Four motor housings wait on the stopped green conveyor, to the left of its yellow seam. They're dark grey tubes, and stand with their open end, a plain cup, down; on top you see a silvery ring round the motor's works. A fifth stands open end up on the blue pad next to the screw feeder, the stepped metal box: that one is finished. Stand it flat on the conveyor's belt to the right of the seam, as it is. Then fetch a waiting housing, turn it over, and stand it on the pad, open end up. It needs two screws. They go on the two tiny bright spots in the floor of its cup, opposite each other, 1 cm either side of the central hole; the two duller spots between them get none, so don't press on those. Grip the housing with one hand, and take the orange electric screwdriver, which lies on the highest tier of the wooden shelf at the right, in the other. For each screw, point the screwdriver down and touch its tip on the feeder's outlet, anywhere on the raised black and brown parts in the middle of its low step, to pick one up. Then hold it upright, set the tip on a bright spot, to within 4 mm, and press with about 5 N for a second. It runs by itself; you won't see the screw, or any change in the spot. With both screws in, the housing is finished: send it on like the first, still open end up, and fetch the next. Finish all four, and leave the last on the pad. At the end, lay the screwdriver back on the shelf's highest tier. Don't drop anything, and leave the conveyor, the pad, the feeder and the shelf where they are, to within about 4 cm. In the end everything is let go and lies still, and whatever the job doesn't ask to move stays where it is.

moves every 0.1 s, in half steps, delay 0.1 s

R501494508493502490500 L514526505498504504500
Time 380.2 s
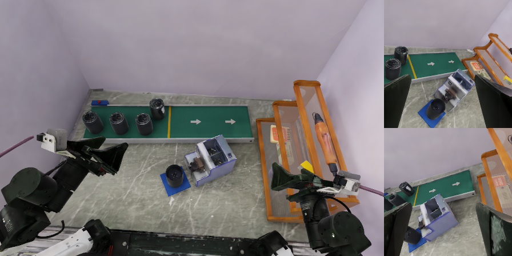C557 R568648316501500600594535499089 L448636328543493590581460458089

R503488516487504483500 L531552510497506510500
R504482524482504475500 L543576513495510514500
R505480518487504479500 L535550508499508508500
R509482517485504477500 L530538506504508506500
R509482513485500477500 L534532504506510506500
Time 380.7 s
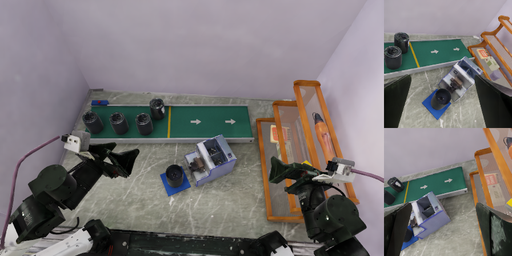C557 R568647320504508600596527494089 L453649331545503589584464459089

R511472519482500475500 L542550505506512508500
R503480516487496481500 L532534504506510508500
R501488522483494479494 L532536504506510506500
R505490522479494479494 L532534502508510505500
R516480525479498477495 L542552503506512508500
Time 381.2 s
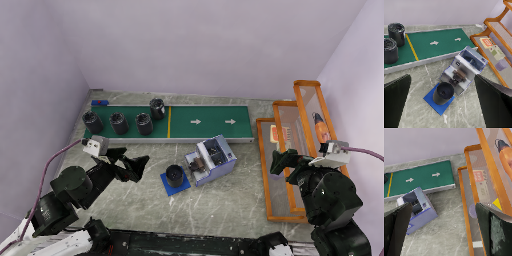C557 R570646325509521597599512488086 L459661332549508587584469455089

R509480519485496483500 L536538500506512506500
R512492523481494483500 L532536500508510505500
R519494523477494483500 L534536500508510505500
R530482528477496483500 L542558499506514508500
R517484523483494487500 L532542500506510506500
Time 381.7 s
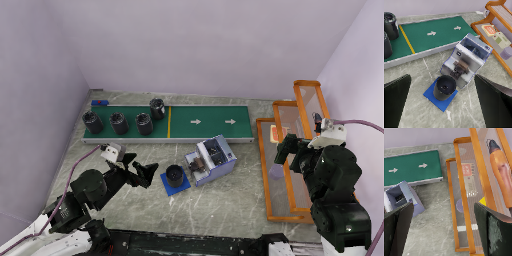C557 R574645332514534593599500485084 L465674332553513584583475451089

R520498525479490487493 L530542502506510506500
R529504522477490487493 L534542498508512505500
R544494525475494488495 L540558497508514507500
R529486518485492491500 L534544496506512506500
R529500520480490493500 L532544496506512506500
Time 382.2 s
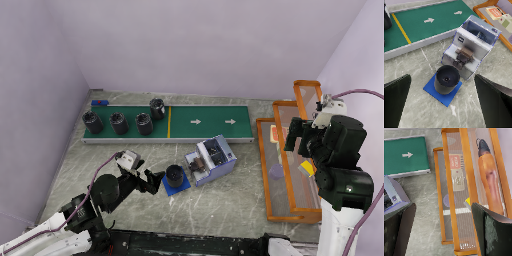C557 R582647340517550585598491485077 L469688332556519581583482447089

R541508517476490494500 L532540496508512503500
R558506524474492494500 L534558492508514505500
R541506521480492493500 L528544494506512506500
R539518516478488495491 L526544494508512505500
R543520507478488497491 L526542494510512503500
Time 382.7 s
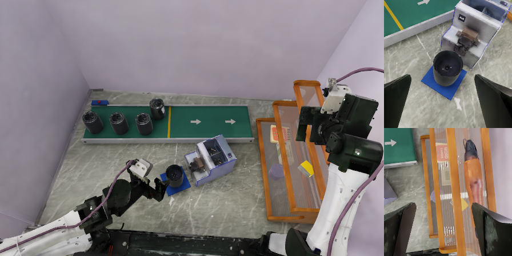C557 R593651347518564575598487488076 L473702331557525578582488444089

R561512508478490497493 L527560490508514503500
R547510507484492497500 L523544490506512504500
R538520506480490497495 L520540493508512501500
R534524500480488497495 L520536495510512499500
R540516497482490497500 L518546493510514499500
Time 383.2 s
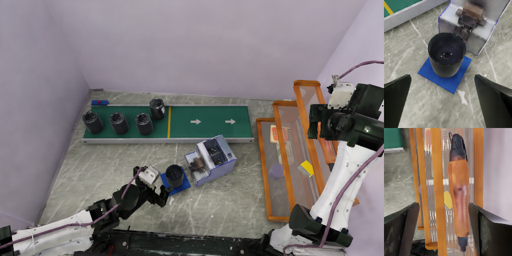C557 R603657351517574566598485491067 L474715330558531575580494440089

R542520499482492495500 L515548491508514501500
R532522496482492495500 L516536493508514499500
R522516493484490495500 L516520497510512495500
R519506491488492495500 L516506499512510493500
R515496489494496494500 L516492503511508491500
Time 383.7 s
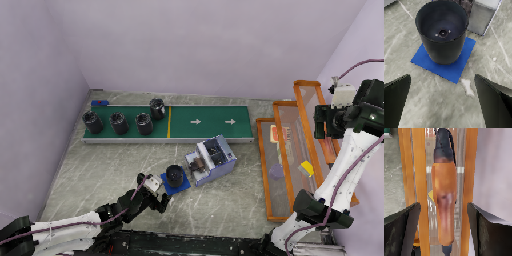C557 R611663352516582555598483498064 L474730328560536572577499436089

R509494487498498496500 L512490503509506491500
R503490486 L510490503509506491500
R503488488 L508498501508506494500
R501488488 L506504500506506496500
R501488488 L506500502506506496500
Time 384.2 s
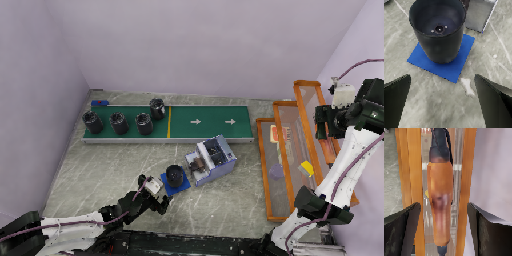C557 R612664352515583553598482500064 L474733327562535571575500434089

R501488490 L508498503506504494500
R499488492 L508494505506504494500
R498488494 L508492503506504494500
R498486494 L508484503508504494500
R498488494 L508482503508504494500
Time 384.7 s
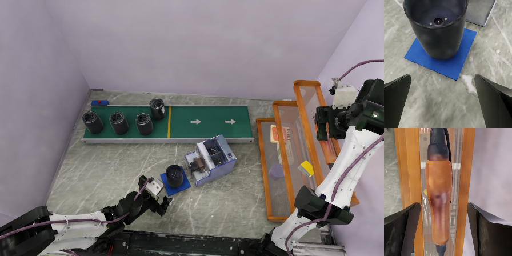C557 R612664352515583553598482500064 L474736327562535570575500433089

R498488496 L508484503506504494500
R498494498 L506486502506504496500
L506488502504502496500
R502504502 L504492500
R502506502 L502494500
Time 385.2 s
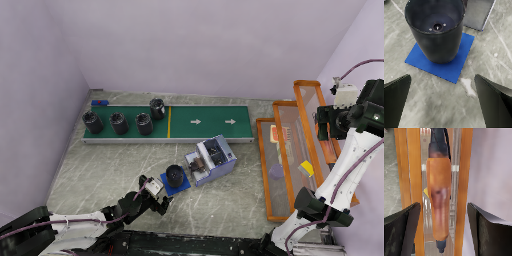C557 R612662351517582555598480500064 L475734328564533570574500433089

R500504502 L500496500
R502506502
R500504502
R500504502
R500504502
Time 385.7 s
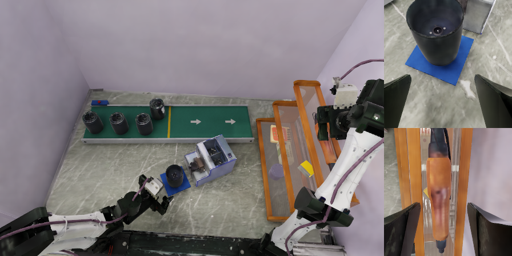C557 R612662351517582555598480499064 L475733328564531570574500433089

R500504502
R500504502
R500504502
R502504502
R502504502
R499512508491500491494 L516506525508500494500
R495518514485502483494 L531510548515500487500
R495518514483502483495 L535506554517500485500
R497524520481504481500 L544488555523500479500
R507532518479508483500 L562432558534502462500
R513532513479510485500 L558434554532502466500
